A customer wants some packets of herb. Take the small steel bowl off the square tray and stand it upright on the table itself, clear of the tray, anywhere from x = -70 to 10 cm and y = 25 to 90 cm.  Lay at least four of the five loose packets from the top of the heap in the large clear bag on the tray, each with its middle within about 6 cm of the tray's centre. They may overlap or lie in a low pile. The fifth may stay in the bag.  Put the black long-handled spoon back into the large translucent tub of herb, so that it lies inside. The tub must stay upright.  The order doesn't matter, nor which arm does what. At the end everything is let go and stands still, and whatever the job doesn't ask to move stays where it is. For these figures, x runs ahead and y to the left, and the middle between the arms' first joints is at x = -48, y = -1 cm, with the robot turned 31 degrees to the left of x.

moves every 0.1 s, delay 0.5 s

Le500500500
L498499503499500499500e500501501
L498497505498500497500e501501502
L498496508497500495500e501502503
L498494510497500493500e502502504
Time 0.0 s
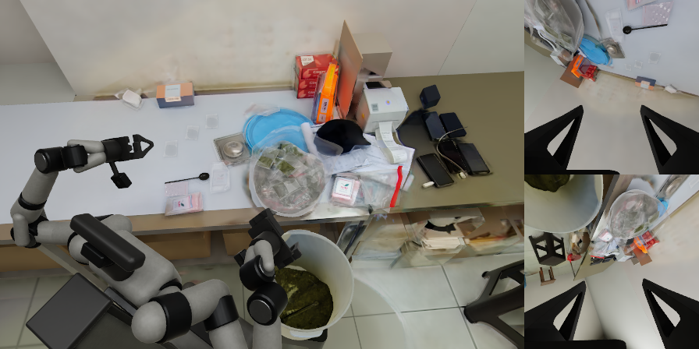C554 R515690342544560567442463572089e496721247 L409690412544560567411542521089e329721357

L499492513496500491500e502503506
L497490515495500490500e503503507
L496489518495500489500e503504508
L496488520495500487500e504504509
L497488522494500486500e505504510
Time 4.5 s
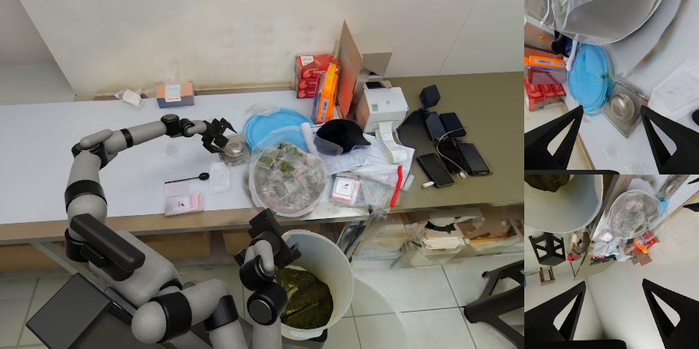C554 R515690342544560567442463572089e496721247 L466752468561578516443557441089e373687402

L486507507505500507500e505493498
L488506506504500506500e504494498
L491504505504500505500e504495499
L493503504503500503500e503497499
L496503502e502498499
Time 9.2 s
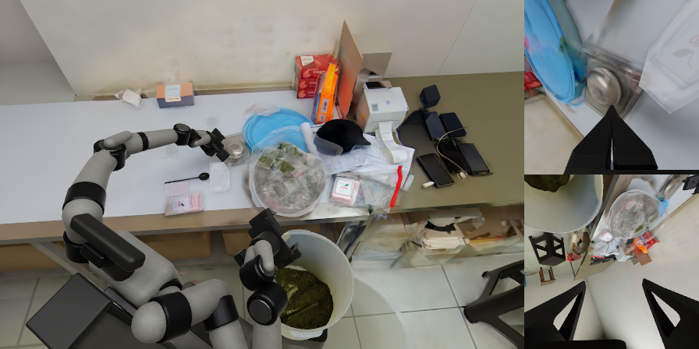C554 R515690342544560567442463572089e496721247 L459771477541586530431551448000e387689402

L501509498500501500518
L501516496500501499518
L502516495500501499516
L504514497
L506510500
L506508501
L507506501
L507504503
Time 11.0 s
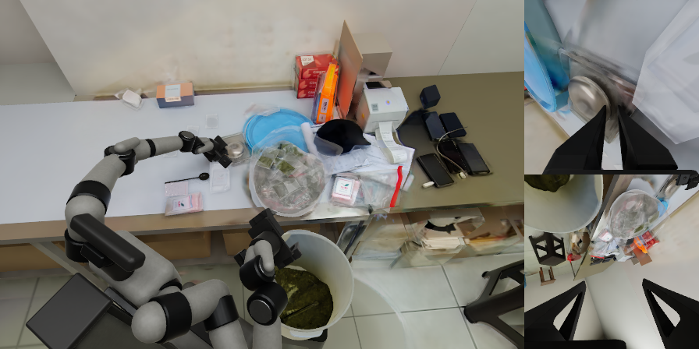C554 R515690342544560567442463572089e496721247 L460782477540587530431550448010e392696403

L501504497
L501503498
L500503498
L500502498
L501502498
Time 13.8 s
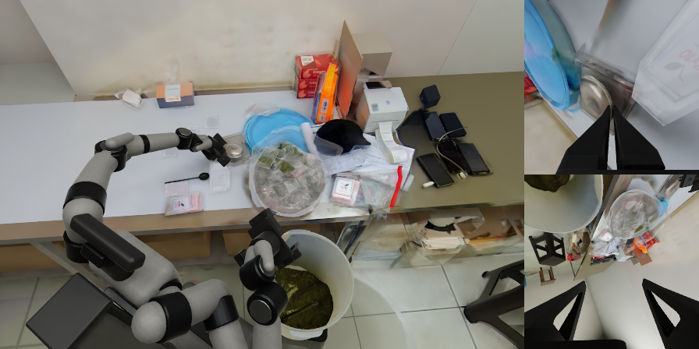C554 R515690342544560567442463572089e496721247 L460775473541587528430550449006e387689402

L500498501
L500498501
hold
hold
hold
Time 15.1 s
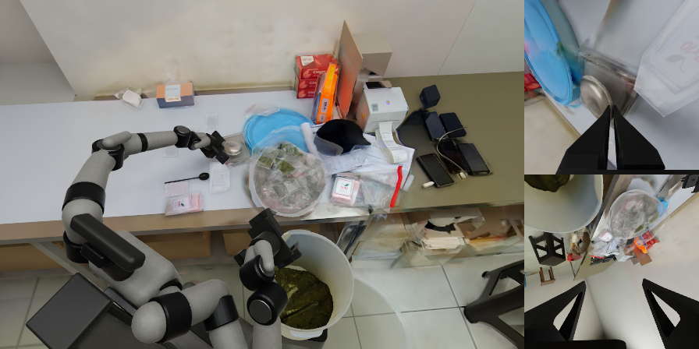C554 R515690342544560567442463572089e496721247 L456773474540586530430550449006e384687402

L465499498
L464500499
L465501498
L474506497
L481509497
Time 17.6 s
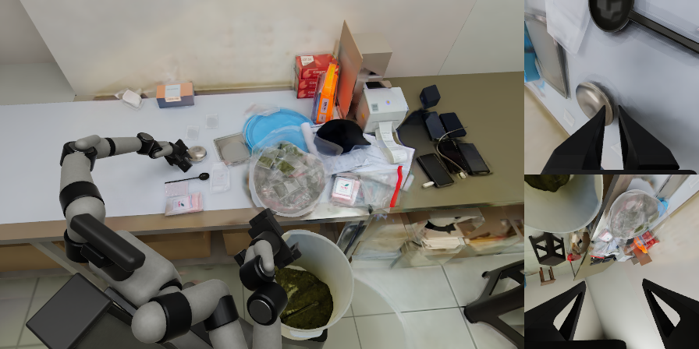C554 R515690342544560567442463572089e496721247 L422779469542586529430551450019e366683397

L539457483495493505500
L540457483495494506500
L541455485495494505500
L545456484495494505500
L546460482495493505500
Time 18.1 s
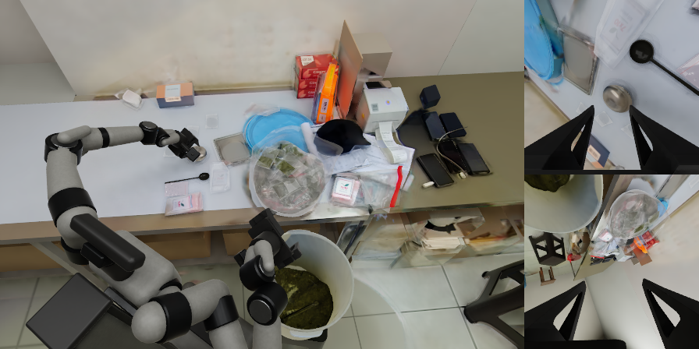C554 R515690342544560567442463572089e496721247 L433757465531591528433542438055e366670393

L541471482496494504500
L535478485496495504500
L529483487496495504500
L520488490497497503500
L524489488497497502500
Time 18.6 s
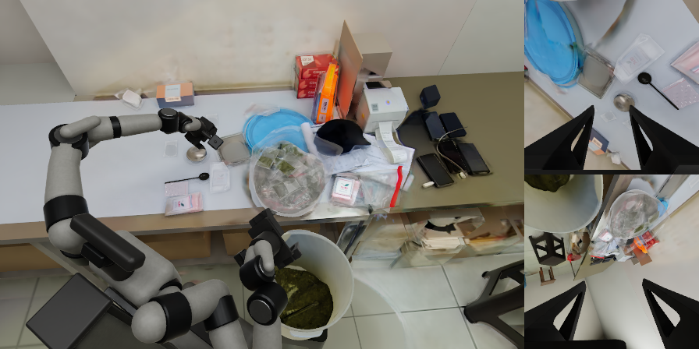C554 R515690342544560567442463572089e496721247 L453736457519596522438529427055e376662392

L527490488497495503500
L534489484497495503500
L526492486497498502500
L525495487497497503500
L526497488497495504500
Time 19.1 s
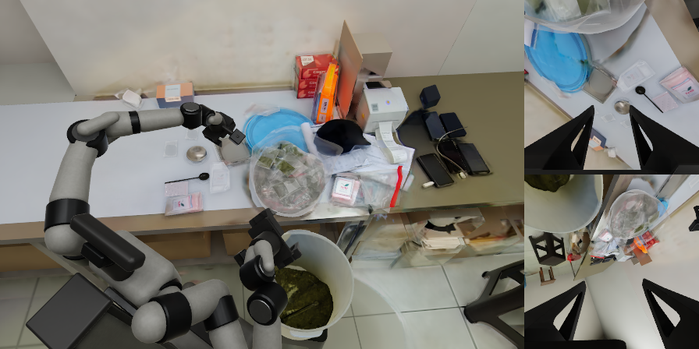C554 R515690342544560567442463572089e496721247 L467728451513598518442522422055e389660392

L534496484497496504500
L528498483497499502500
L525500486498497502500
L521500490498495503500
L524500489497496503500
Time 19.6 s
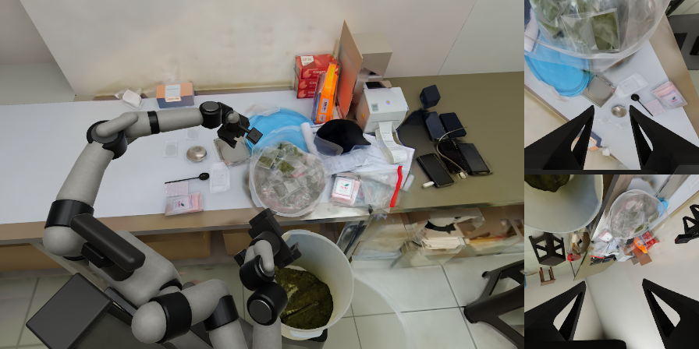C554 R515690342544560567442463572089e496721247 L480724447507599514448515416055e403660390

L523501485497499502500
L515502490
L510501494498498502500
L508500496498497502500
L509501494
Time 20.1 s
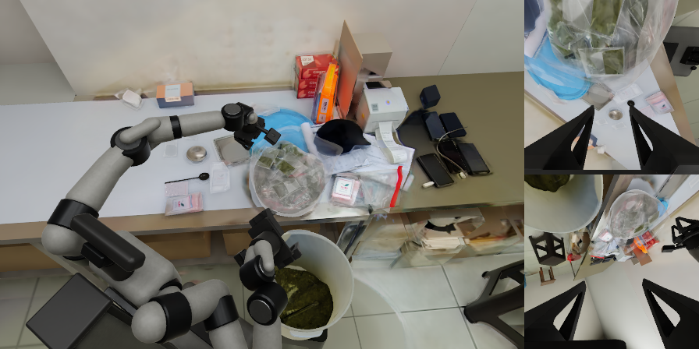C554 R515690342544560567442463572089e496721247 L493722440502599510451510413055e417662386

L509502493
L507501495499499501500e514501489
L506501497e515502487
L507500495499499501500
L506500494
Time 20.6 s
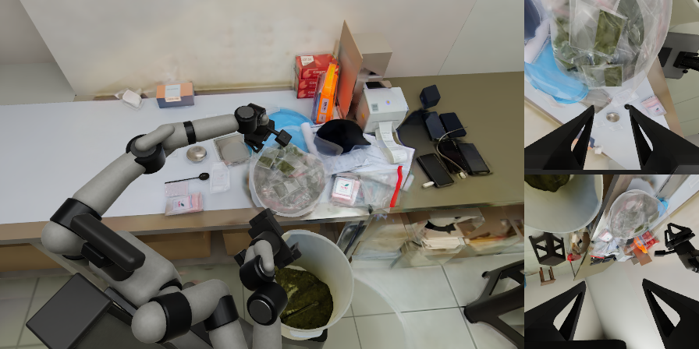C554 R515690342544560567442463572089e496721247 L499722437500600508453507412055e427664382

L503501496
hold
hold
hold
L500508500499504501489
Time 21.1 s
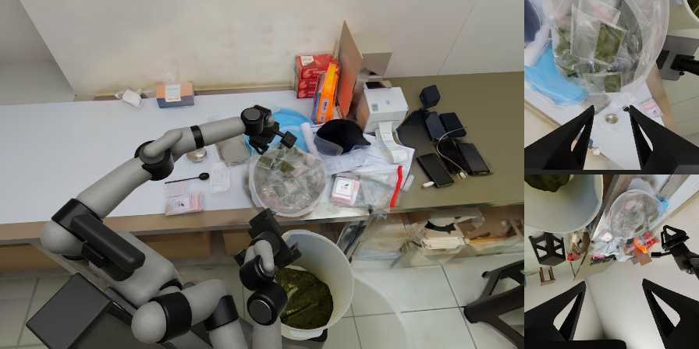C554 R515690342544560567442463572089e496721247 L502722435499600507455506411055e432665378

L502516500497508502489
L503526500496511503493
L503527500496510502500
L503522497497508501500
L503516498498506501500
L502513500499506501500e506507497
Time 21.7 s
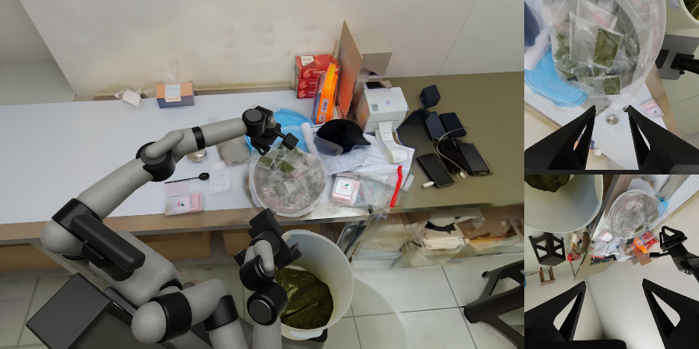C554 R515690342544560567442463572089e496721247 L503724435498600506449504414043e433666378

L503513500499505501500
L502509499499503500500
L503508498
L502507499
L501509501
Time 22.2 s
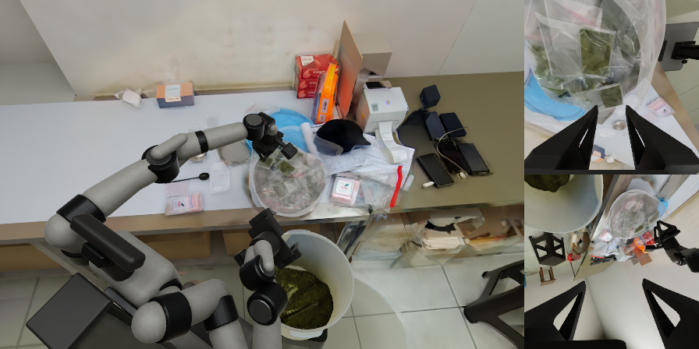C554 R515690342544560567442463572089e496721247 L504734435496600502438499422043e434671380

L500508501501501500500
L500507501
L501507501
L501506502
L500504501
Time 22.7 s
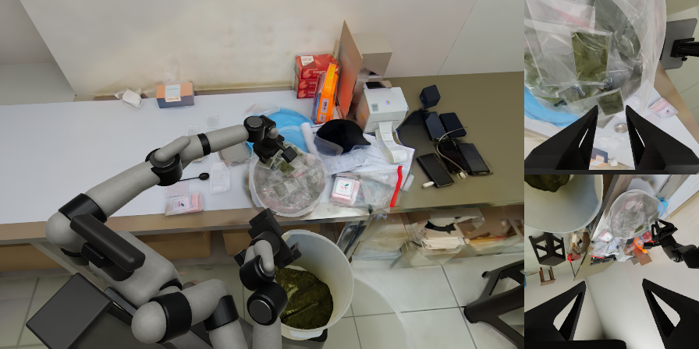C554 R515690342544560567442463572089e496721247 L504738435495600500436497423043e436673379

L500503501
L500503502
L500502501
L500502501
L500502501
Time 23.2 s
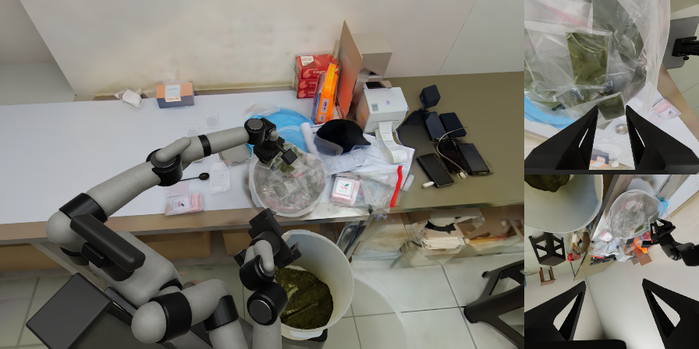C554 R515690342544560567442463572089e496721247 L505739435495600501435498424043e436673379

hold
hold
hold
hold
L500504500
L500507501
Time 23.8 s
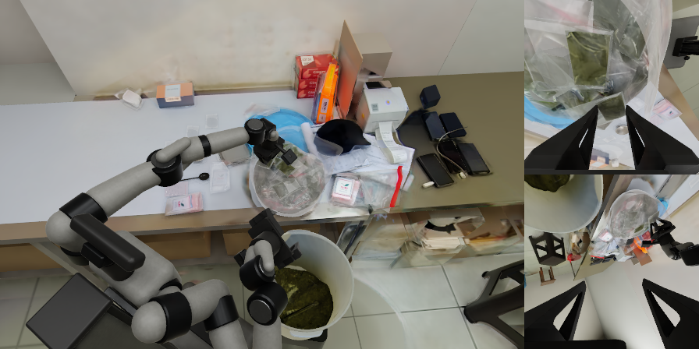C554 R515690342544560567442463572089e496721247 L505740435495600501435498424043e436674379

L500506500
L500506499
L500506499
L500509499
L501510499
L501508499
L500505498
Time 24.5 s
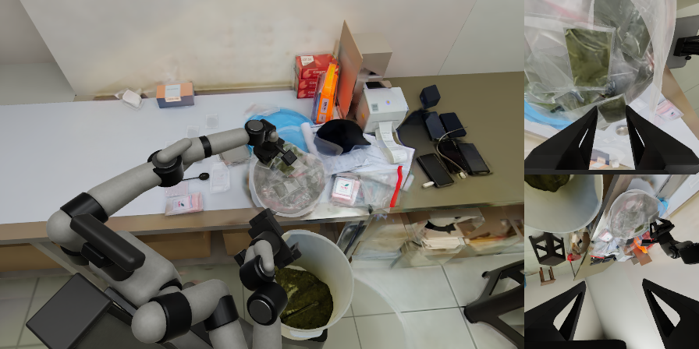C554 R515690342544560567442463572089e496721247 L505741436495600501435498424043e436675379

L500504498
L500503498
L500503498
L500502498
L500502498
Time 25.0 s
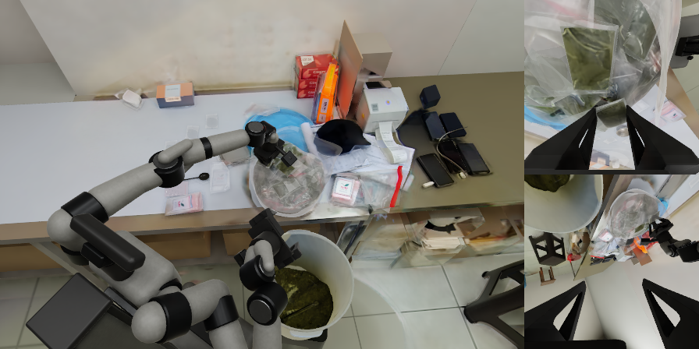C554 R515690342544560567442463572089e496721247 L505743436496600502436499424043e437675379

L500502498
L500501498
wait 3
L500501499499500500472
L500501499499500500472
L500501499499500500477
L500501499500500501481
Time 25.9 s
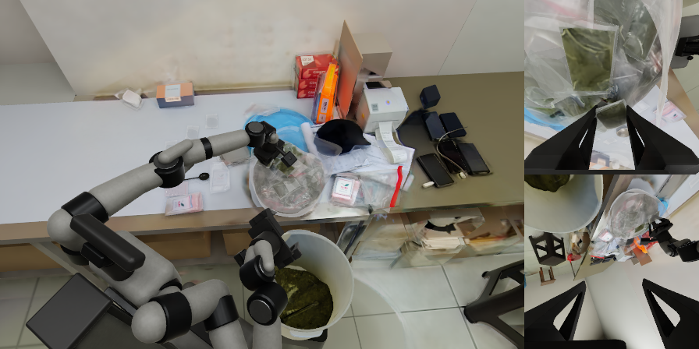C554 R515690342544560567442463572089e496721247 L505743436496600502435499424043e437676379

L500501499500500501481
L500501498499501500481
L500492498500501499490
L500483499501500498490
L501470501503500497490
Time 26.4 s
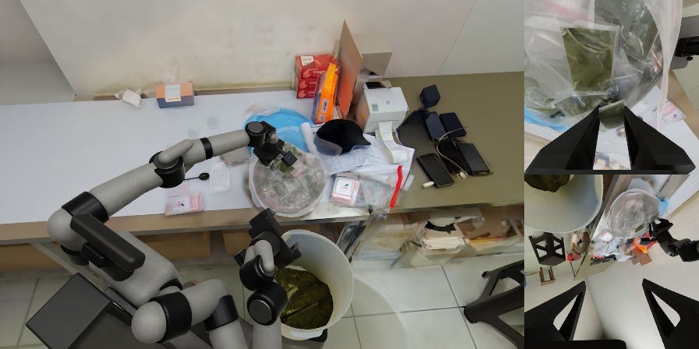C554 R515690342544560567442463572089e496721247 L505744436496600502436499423035e436675380

L501460505505499496490
L499446510507498495490
L498440511508498494490
L499457509507499496490
L499478508505499498490
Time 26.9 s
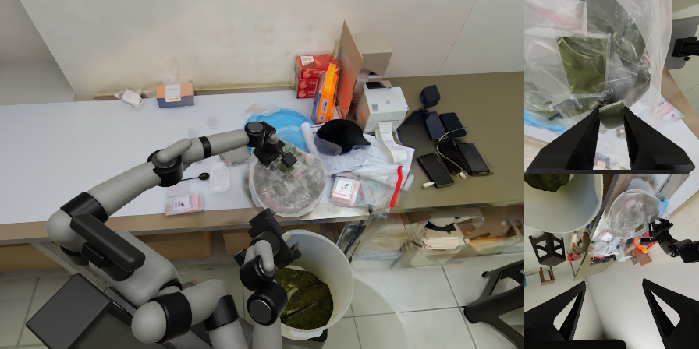C554 R515690342544560567442463572089e496721247 L506741433497600499434497425034e434673380

L499494506
L499494505
L499493505
L499493505
L500495503
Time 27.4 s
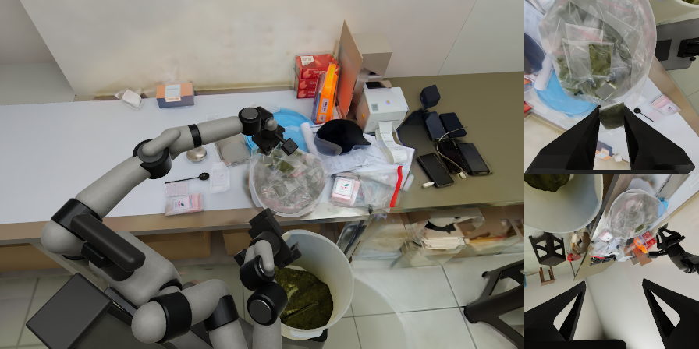C554 R515690342544560567442463572089e496721247 L506724434502600506434506425034e430665379

L500498501
hold
hold
hold
hold
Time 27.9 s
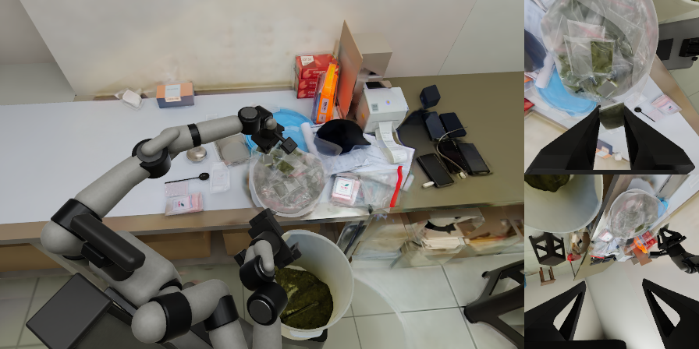C554 R515690342544560567442463572089e496721247 L505723435503600507435507425034e429664380

hold
L490501510500502499490
L480503520501505498490
L471506529502506498490
L469507531502506498490
L472508527501507498490
L483507516500505499490
L484513514500504500490
